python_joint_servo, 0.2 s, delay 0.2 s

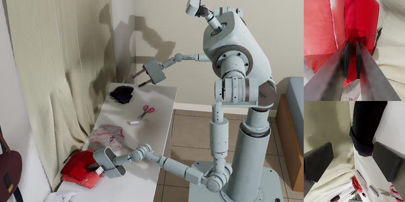R joints 128 -54 -94 -92 66 30 68, 668 -408 102, 83 31 -47, -50 4 -86, 70. L joints -124 -78 112 -101 4 36 -106, 762 343 51, 80 -21 -57, 55 -14 82, 9. Base. Head 0 66. Camera 287 1531 1298, 12 -82 -56, -99 -15 0
right.servo_j([2.232, -0.946, -1.635, -1.607, 1.146, 0.516, 1.178])
right.gripper.move(0.070)
left.servo_j([-2.167, -1.359, 1.960, -1.758, 0.074, 0.631, -1.852])
left.gripper.move(0.009)
base.move(0.000, 0.000, 0.000)
head.move(0.000, 1.152)

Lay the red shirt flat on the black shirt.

right.servo_j([2.215, -1.194, -1.619, -1.688, 0.842, 0.516, 1.222])
left.servo_j([-2.161, -1.362, 1.948, -1.881, 0.079, 0.739, -1.848])
left.gripper.move(0.000)
